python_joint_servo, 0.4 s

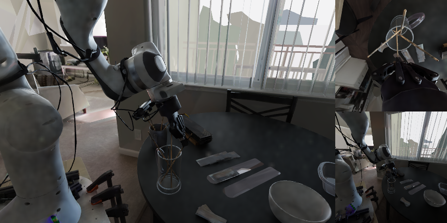R joints 15 -14 -19 -158 -56 148 89, 421 -61 202, 23 -38 -89, 71 70 -12, 5. Camera 52 -504 562, 51 76 -39, 83 -56 1
arm.servo_j([0.270, -0.244, -0.326, -2.760, -0.978, 2.584, 1.554])
arm.gripper.move(0.005)

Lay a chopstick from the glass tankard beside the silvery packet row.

arm.servo_j([0.293, -0.338, -0.339, -2.657, -0.813, 2.435, 1.338])
arm.gripper.move(0.000)
